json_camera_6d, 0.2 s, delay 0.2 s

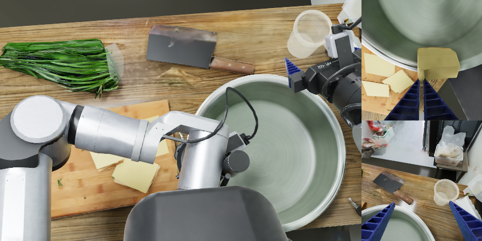R 276 -145 938, -30 -61 73, 93 -36 9, 103. L 29 122 988, 1 21 98, 52 84 -18, 9. Camera 1148, 0 -20 -98
{"right": {"position": [0.276, -0.145, 0.938], "rotation": [-0.206, -0.711, -0.672, 0.930, -0.355, 0.090], "gripper": 0.103}, "left": {"position": [0.029, 0.122, 0.988], "rotation": [0.855, -0.508, 0.102, 0.518, 0.836, -0.181], "gripper": 0.009}}

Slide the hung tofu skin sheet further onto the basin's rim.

{"right": {"position": [0.276, -0.145, 0.938], "rotation": [-0.206, -0.711, -0.672, 0.930, -0.355, 0.090], "gripper": 0.103}, "left": {"position": [0.021, 0.126, 0.986], "rotation": [0.854, -0.511, 0.102, 0.521, 0.835, -0.178], "gripper": 0.000}}
